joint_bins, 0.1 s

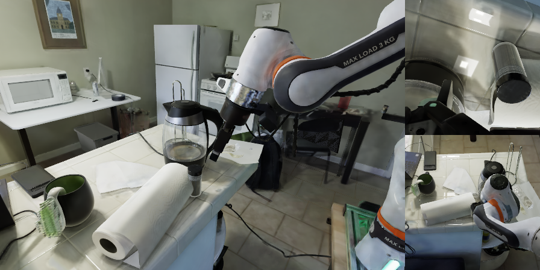R joints 7 -16 11 -138 1 141 4, 507 159 142, 32 7 -95, -22 98 0, 87. Camera 279 669 447, 43 -80 -41, -87 -49 4

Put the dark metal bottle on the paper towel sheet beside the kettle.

128 129 129 129 128 129 128 255
